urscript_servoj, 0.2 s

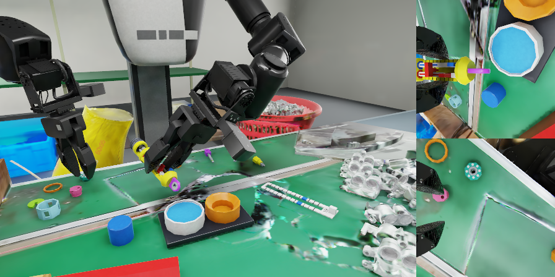R joints 36 -69 14 -133 43 8 61, 173 -271 60, 1 13 -99, 80 60 8, 43. L joints -45 13 -64 -65 162 35 69, 327 -118 109, -35 -55 -76, 38 -83 42, 33. Camera 835 -222 366, -85 39 -34, 42 91 -2
servoj([0.6202, -1.2097, 0.2365, -2.3257, 0.7555, 0.1435, 1.0614]) # right
rq_move(137) # right
servoj([-0.7859, 0.2338, -1.1153, -1.1298, 2.8205, 0.6122, 1.2034]) # left
rq_move(165) # left

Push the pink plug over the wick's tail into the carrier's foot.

servoj([0.6300, -1.2165, 0.2168, -2.3179, 0.7173, 0.1510, 1.0705]) # right
rq_move(136) # right
rq_move(209) # left
